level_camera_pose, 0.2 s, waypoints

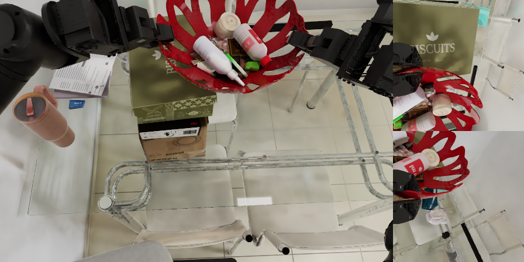R 210 533 449, -32 63 70, 86 51 -6, 6. L -62 531 452, 43 75 50, 87 -50 0, 6. Camera 1053, 0 92 40, 100 0 0
R553633362468563570586551494006 L484633363543575550587450500006

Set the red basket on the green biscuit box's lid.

R543631364467562571586551495000 L476631366544574551586449500000
